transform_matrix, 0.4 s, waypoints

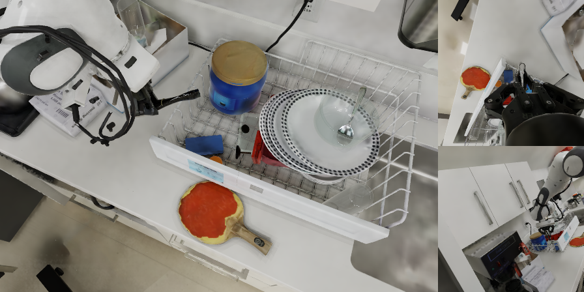R 736 -49 192, 20 -3 -98, 69 71 12, 29. Camera 534 -411 718, 37 30 -88, 64 -77 1
matrix: -0.692 0.694 0.200 0.736 0.704 0.710 -0.029 -0.049 -0.162 0.120 -0.979 0.192; gripper: 0.029

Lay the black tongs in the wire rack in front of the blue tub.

matrix: -0.256 0.905 0.341 0.812 0.954 0.294 -0.066 -0.110 -0.160 0.308 -0.938 0.185; gripper: 0.000
